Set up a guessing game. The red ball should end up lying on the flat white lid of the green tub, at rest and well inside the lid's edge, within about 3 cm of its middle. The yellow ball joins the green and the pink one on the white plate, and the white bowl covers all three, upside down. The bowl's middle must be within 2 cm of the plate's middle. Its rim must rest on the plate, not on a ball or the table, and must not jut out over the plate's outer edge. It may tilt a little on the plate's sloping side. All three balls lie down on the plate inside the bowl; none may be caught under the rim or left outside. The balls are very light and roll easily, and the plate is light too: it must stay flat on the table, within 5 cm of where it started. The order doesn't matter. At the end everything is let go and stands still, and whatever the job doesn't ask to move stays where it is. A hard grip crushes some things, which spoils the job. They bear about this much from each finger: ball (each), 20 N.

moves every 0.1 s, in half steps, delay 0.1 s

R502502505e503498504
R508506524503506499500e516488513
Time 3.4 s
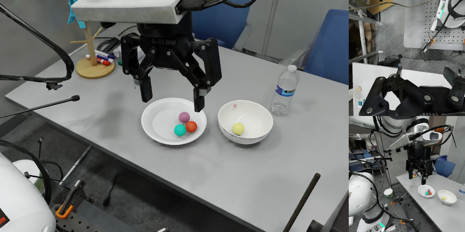C544 R496581339508596473413520544089e409513272

R516516551507512499500e532476528
R523524577509518500500e550466547
R529534595511526501500e563462560
R532544612512530502500e574462575
R533556626512534502500e582466589
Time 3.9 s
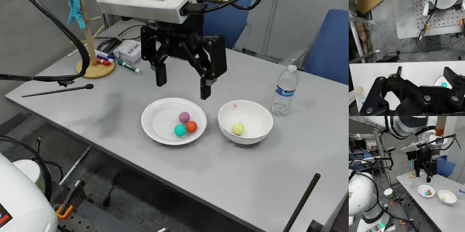C544 R501587356505598480421516559089e418507282

R532570637512540502500e585472601
R531582643512546502500e585482613
R533596644513550500500e583496621
R531608638509552500500e581510626
R525618633509552500500e574524630
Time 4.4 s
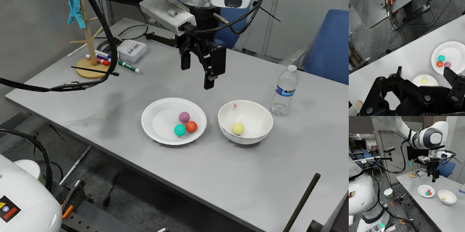C544 R509609392498600491452507588089e439503309

R522626625507552499500e565538629
R519630610505552498500e556548622
R514630593504550497500e543556615
R512626581505546496500e534560604
R512616563503542495500e526560588
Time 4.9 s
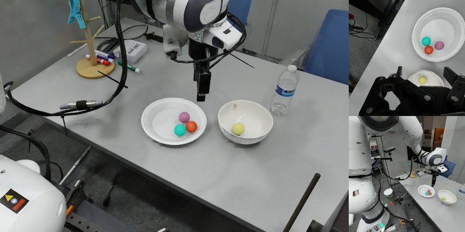C544 R514643421497600497499503600089e454513340

R508602549503536495500e517558575
R505582537502528496500e512550558
R504560522502520496500e506536539
R501534514501512498500e504522522
R503510504e501508507
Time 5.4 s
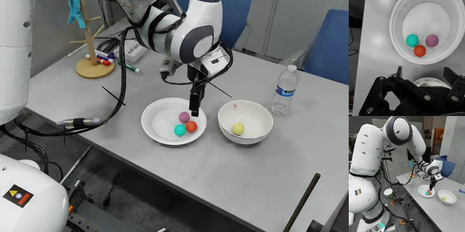C544 R515665430500600499525501597089e459526357

hold
hold
hold
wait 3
R496516503500500500488
R490534506500500500488
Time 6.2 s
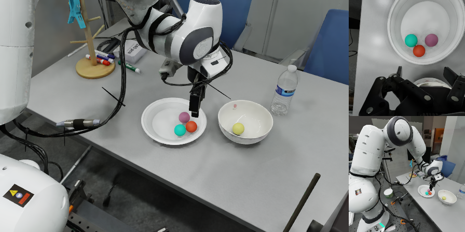C544 R515666431500600500526500596088e459527358

R488552510500500500474
R489556512501500498483
R493556510501500498476
R493558510500500500484
R496556507502500501493
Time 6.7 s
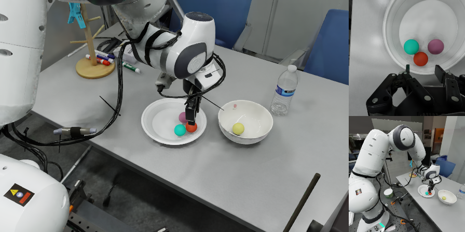C544 R512679432500600499526501597055e460533363

R503550506
R504540502
R502534505
R499520506
R500508504
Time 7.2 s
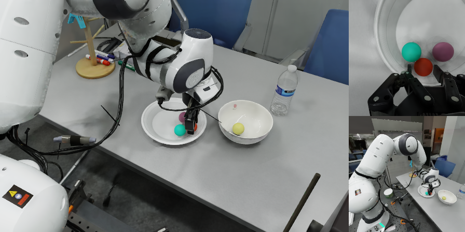C544 R512690432500600500526500597052e462540367

R501500503500500500488
R499500502500500500488
R500500500500500500490
hold
hold
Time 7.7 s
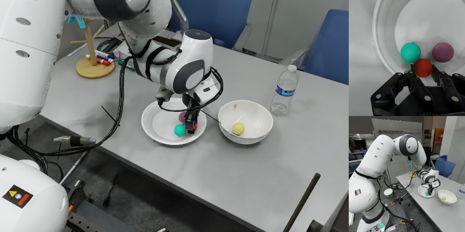C544 R512690433500600500526500597040e462540367

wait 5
R500484500
R500470500
R498444499
R499432497
R497426496
R497428496
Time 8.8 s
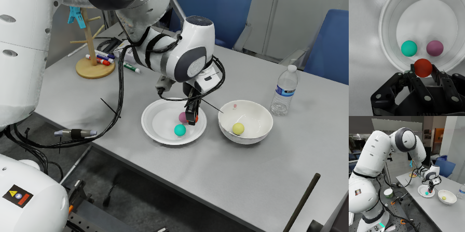C544 R512678433500600500526500597040e461534363

R500440496
R499450497
R499476497
R496494498
R499504497
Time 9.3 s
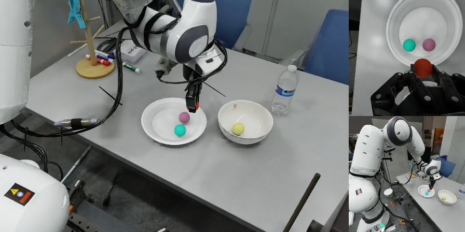C544 R512666433500600500526500597040e458527358

hold
hold
hold
R484498496498498504500e495496497
R440492484498492512500e485480485
R375482466499484524500e473460465
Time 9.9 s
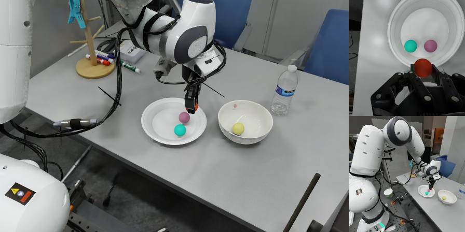C544 R509666432498600499524502597040e456525357

R318468442497476535500e458440442
R283460415496468541500e451432425
R266454395497464544500e446434413
R263450371499462545500e446436401
R275450352500460543500e446444392
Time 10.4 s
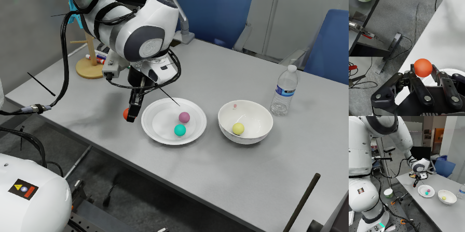C544 R458658412466594490495509599040e446512341

R302454344501464541500e450456392
R335464350503468538500e458468399
R373472368504474531500e467480413
R414482398502482522500e475488432
R453488439502490513500e484494458
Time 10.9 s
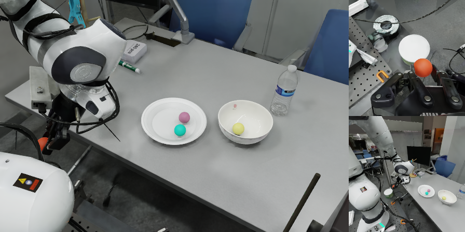C544 R413648374443579476463502593040e435503318

R483494480502496505500e493498483
hold
hold
hold
hold
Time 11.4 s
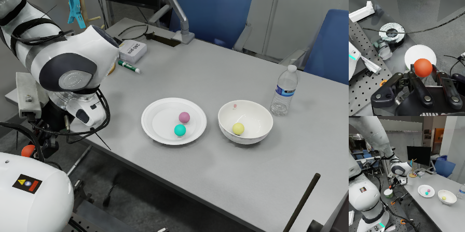C544 R409647369441577475460500592040e433502313

hold
hold
R486514497
R470528493
R457544491
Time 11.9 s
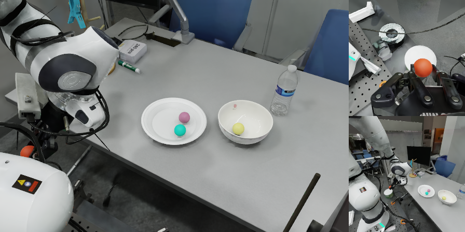C544 R408648369441576474460500592040e433502315

R453548491
R461544493
R468542492
R481530497
R488524498
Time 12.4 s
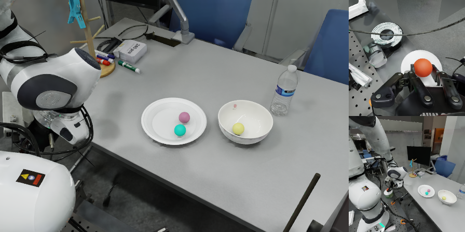C544 R398659366441576474460500592040e432505326

R496510500
R498504499
hold
hold
R500500500501500498516
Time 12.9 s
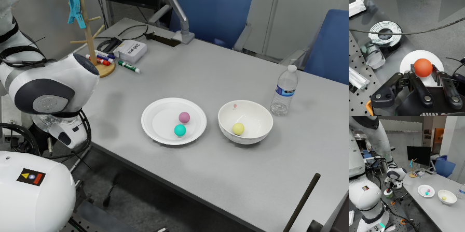C544 R397661366440576474460500592040e432506329

R500500500501500498516
R500500500501500498514
R500500500500500500505
hold
hold
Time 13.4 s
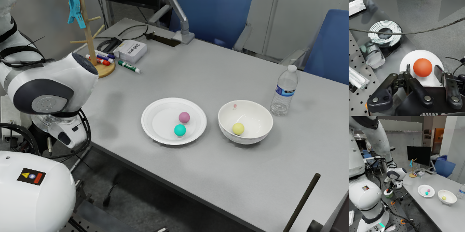C544 R397662366441577474460500592056e432505328

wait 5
R509484505
R519466508
R534438513
R543426513
R540432510
R532446508
